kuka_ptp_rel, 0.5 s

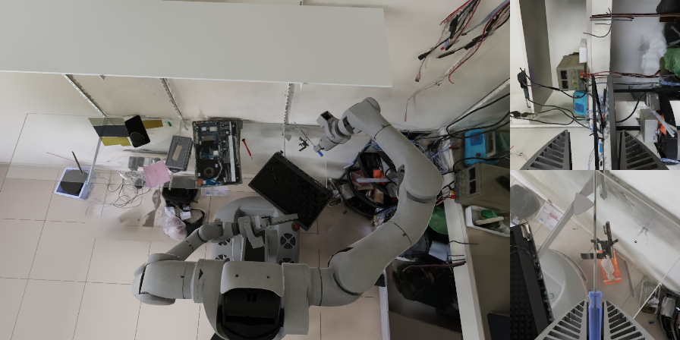R joints 25 -53 -105 -86 81 -69 18, 543 -256 108, 8 18 -98, 60 -79 -10, 13. L joints 81 32 42 -87 94 -30 38, 249 -159 24, 24 -97 0, 0 0 -100, 49. Camera 35 -5 1269, 32 2 -95, 5 -100 0

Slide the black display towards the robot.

R: GRIP(0.0)
L: PTP_REL {A1 -4.64, A2 2.65, A3 -0.64, A4 6.02, A5 -0.57, A6 -3.81, A7 6.39}
L: GRIP(43.3)
